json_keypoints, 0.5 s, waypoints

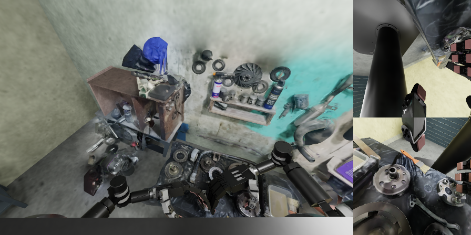R 302 -306 103, -95 29 -6, 23 61 -76, 114, tips -36 85 166, 53 207 225, 48 234 200, 46 249 165. L 257 -41 112, -63 -66 41, -23 66 71, 113, tips -31 -93 163, 44 -214 209, 36 -238 184, 28 -252 149. Base. Camera 108 -2 914, 71 0 -71, 0 -100 0
{"right": {"points": [416.2, -340.6, 110.2, 286.1, -346.3, 153.9, 317.3, -264.7, 52.4], "thumb": [-36.2, 85.4, 166.1], "index": [53.4, 206.9, 224.5], "middle": [47.9, 233.6, 199.6], "ring": [46.2, 249.5, 165.3]}, "left": {"points": [333.1, 38.5, 63.4, 241.7, 3.5, 159.6, 272.5, -84.6, 64.6], "thumb": [-30.9, -93.2, 162.7], "index": [44.0, -213.8, 209.3], "middle": [35.8, -238.5, 183.5], "ring": [28.1, -252.1, 149.3]}, "base": [0.0, 0.0, 0.000]}

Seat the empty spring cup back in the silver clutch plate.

{"right": {"points": [419.2, -352.4, 111.0, 288.7, -358.0, 153.9, 320.7, -277.0, 52.0], "thumb": [-35.7, 85.7, 165.9], "index": [53.7, 206.5, 224.1], "middle": [47.9, 233.0, 199.0], "ring": [46.0, 249.5, 165.3]}, "left": {"points": [335.3, 26.2, 61.9, 243.8, -8.7, 158.2, 274.7, -97.0, 63.0], "thumb": [-30.9, -93.3, 162.5], "index": [43.8, -213.7, 209.2], "middle": [36.1, -238.6, 183.6], "ring": [28.2, -252.0, 149.2]}}
